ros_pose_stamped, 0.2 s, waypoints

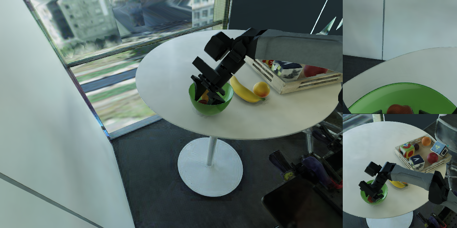R 519 284 34, 8 70 -71, 98 8 19, 57. Camera 146 542 457, 66 -24 -72, -43 -90 -9
pose: {position: {x: 0.5187, y: 0.2839, z: 0.0343}, orientation: {x: -0.601, y: -0.702, z: -0.316, w: 0.214}}
gripper: {position: 0.0569}

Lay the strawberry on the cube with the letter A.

gripper: {position: 0.0521}
